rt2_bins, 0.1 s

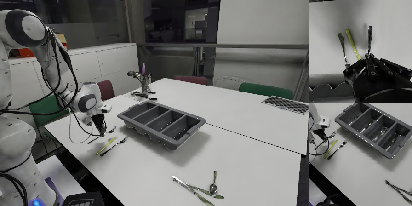R 411 187 54, 2 3 -100, 5 100 3, 6. Camera 35 -645 639, 66 63 -42, 67 -74 -6

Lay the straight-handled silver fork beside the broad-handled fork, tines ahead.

0 128 128 124 128 127 128 255
